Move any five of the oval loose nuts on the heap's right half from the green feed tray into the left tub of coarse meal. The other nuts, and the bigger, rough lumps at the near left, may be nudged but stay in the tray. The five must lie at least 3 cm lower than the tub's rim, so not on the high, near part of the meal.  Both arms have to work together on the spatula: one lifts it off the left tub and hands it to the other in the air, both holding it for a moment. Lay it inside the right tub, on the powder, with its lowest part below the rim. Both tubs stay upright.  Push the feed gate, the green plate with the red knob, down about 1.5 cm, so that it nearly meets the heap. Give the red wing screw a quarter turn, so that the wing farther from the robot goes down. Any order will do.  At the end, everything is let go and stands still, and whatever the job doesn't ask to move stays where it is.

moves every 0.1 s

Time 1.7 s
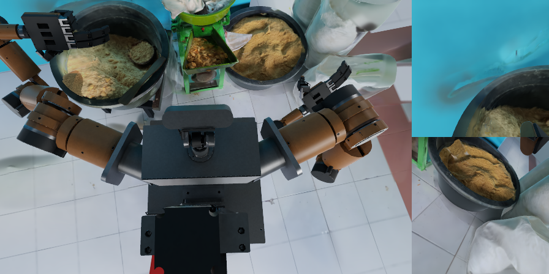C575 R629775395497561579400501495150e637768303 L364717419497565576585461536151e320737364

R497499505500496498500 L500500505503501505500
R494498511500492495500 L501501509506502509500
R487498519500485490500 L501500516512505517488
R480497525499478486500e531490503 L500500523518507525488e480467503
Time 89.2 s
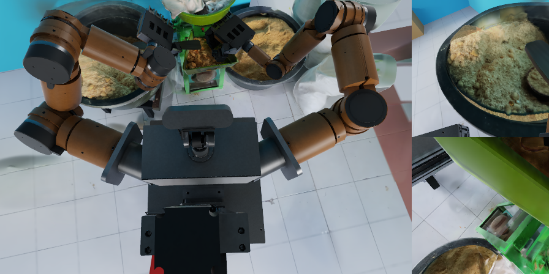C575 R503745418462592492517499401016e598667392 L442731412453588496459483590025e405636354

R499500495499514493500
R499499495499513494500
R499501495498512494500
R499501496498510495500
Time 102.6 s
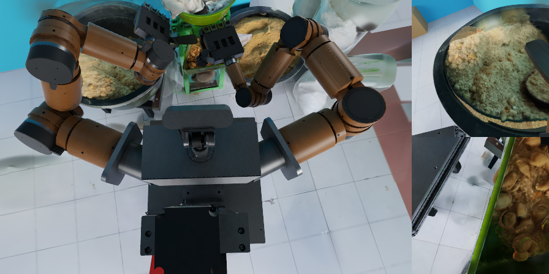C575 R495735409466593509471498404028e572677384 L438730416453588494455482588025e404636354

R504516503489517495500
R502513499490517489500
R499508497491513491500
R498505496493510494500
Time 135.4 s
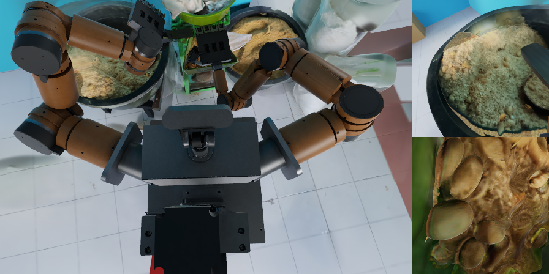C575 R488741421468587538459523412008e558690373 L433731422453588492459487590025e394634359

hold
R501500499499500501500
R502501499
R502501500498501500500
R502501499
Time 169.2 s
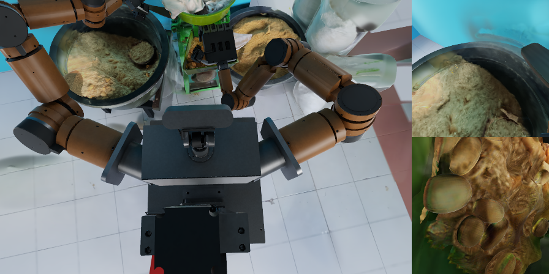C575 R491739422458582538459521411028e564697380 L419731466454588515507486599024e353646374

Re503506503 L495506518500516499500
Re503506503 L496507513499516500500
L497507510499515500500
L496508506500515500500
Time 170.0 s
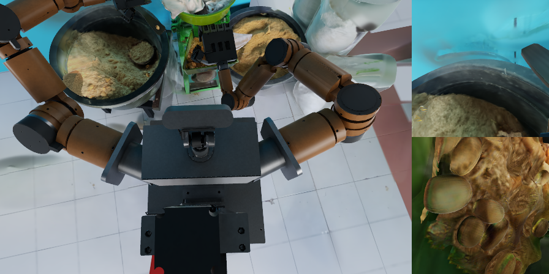C575 R491739422458583538460521411028e565698381 L416737469466588535552487584024e337661378

L493509486500512499500
Re503506502 L493508484500512500500
Re503506503 L493509483500511500500
L494508484500510500500
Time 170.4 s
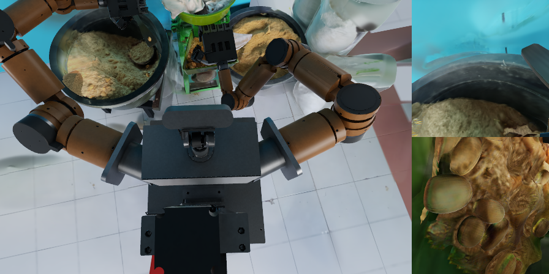C575 R491739422458583538460521411028e566699382 L413741461475588541569486572024e330667378

L494507484500509500500
L496505489500506500500
L498502494499503500500
L499501497
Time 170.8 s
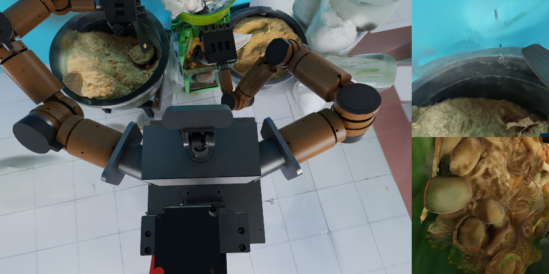C575 R491739422458583538460521411028e566699382 L412743456478588542574487566024e328669377

Le496504500
Le496504500
hold
hold
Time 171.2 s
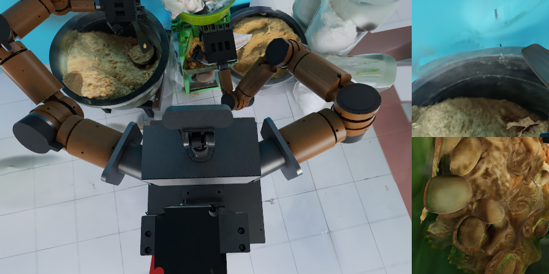C575 R491739422458583538460521411028e566699382 L412743456478588542574487566024e327670377

hold
R500501501 L500507497503503501500
R500502501500501499500 L500515494505505501500
R500502501 L500522490506506502500
R500502502500500499500 L500526488508508503500
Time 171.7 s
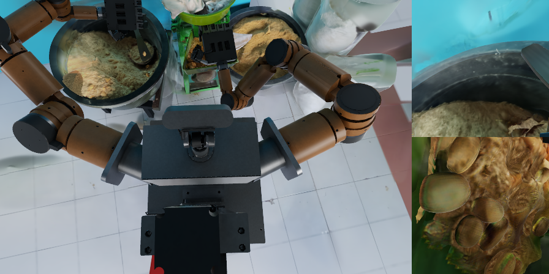C575 R491740422460583539459521411028e566700381 L412751453479583552580484558024e325674377

R500502502500501498500 L502522487509509503500
R500502501 L504518488509509503500
L512502490510510505500
L518488491511511507500
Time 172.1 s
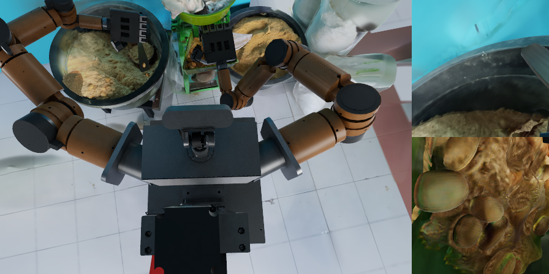C575 R491740423461583539458522412028e565700381 L416755449483572567589482542024e324677378

Re504506503 L521482491512512507500
Re504506503 L522482491513512507500e508487501
L522481491513513507500e509487501
L523480491513513507500
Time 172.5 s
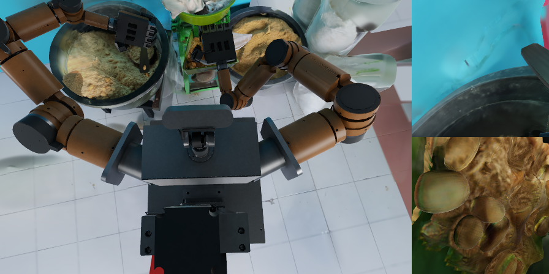C575 R491740423461584539458522412028e566701382 L424748445489558581596486523024e328670378

L522481491513512507500
L522481491513512507500
L518485493510510506500
L514488494508508505500e508494501
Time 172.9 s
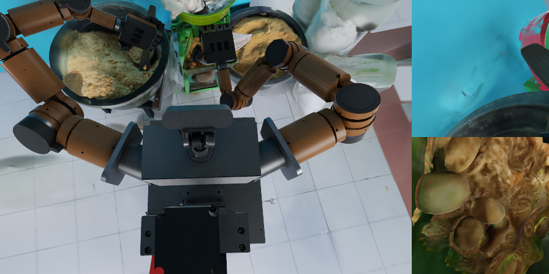C575 R491740423461583539459522412028e566701382 L433740442499541591600495504024e335662378

L507493497504504502500e501500501
Re503504502 L502498500
Re503504502
hold
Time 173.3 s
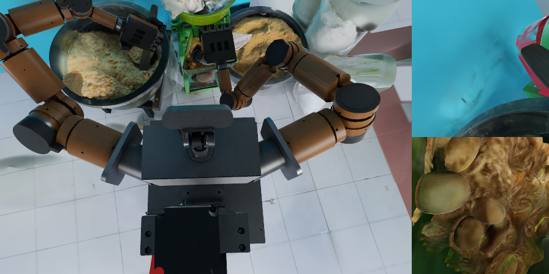C575 R491740423461584539459522412028e567702382 L435739441501538592600497500024e336662379

hold
hold
hold
hold
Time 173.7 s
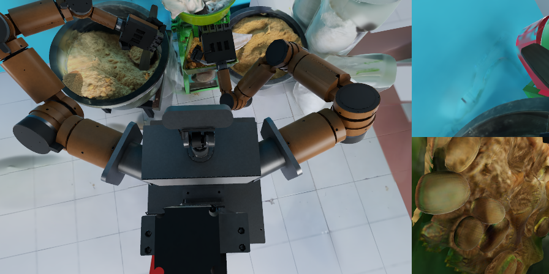C575 R491740423461584539459522412028e567702382 L435739441501538592600497500024e336662379

hold
R500499501
R500500501
R502503500499500499500
R504505500498500498500
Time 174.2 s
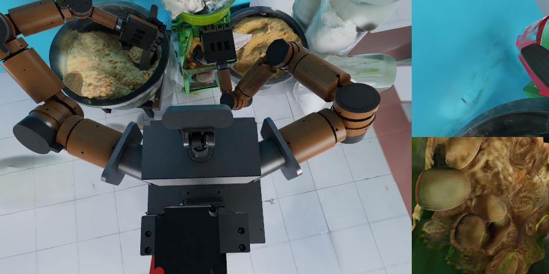C575 R491741423462584538459521411028e567702383 L435739441501538592600497500024e336662379

R504505500497499498500
R504504499497499498500
R505503500498499498500
R505502500498499499500
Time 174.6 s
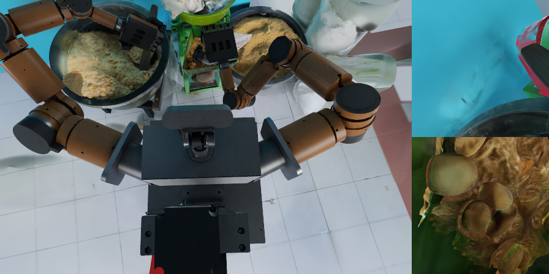C575 R493742422463587534461519410028e569701384 L435739441501538592600497500024e336662379

R505501500498500500500e508503505
R504501500498500500500e507504505
R503501500
R503500500
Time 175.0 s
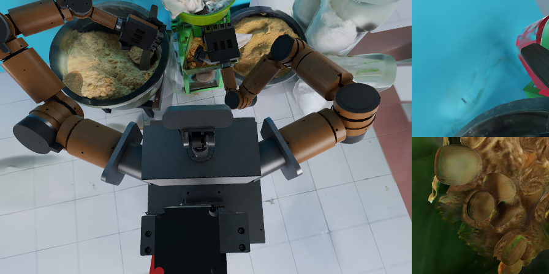C575 R495743422463587532461517409028e571701386 L435739441501538592600497500024e336662379

R503500499499500500500
R503500499
R503500500499500500500
R502499500
